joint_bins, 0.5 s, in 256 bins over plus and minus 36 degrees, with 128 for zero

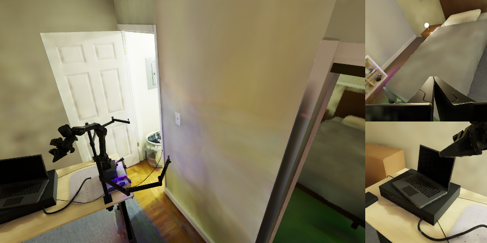R joints 49 78 93 -32 -7 23, 253 328 429, 52 80 -29, 69 -60 -41, 0. Camera -85 1446 1167, -37 -80 -47, -91 42 0

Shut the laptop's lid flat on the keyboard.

30 155 136 100 130 85 0
